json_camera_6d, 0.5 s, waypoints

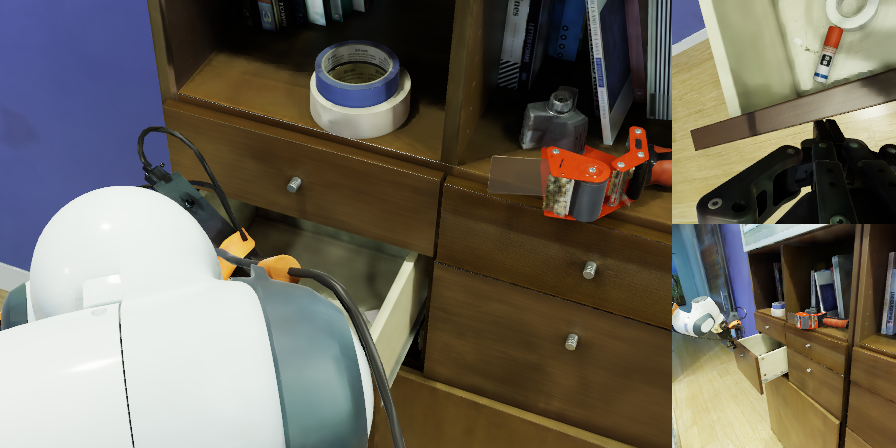R -193 118 1128, -12 32 94, 71 69 -14, 0. Camera 1062, 0 -72 -70
{"arm": {"position": [-0.193, 0.118, 1.128], "rotation": [0.689, -0.654, 0.311, 0.714, 0.686, -0.141], "gripper": 0.000}}

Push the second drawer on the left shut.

{"arm": {"position": [-0.158, 0.050, 1.205], "rotation": [0.700, -0.692, 0.176, 0.711, 0.699, -0.078], "gripper": 0.000}}
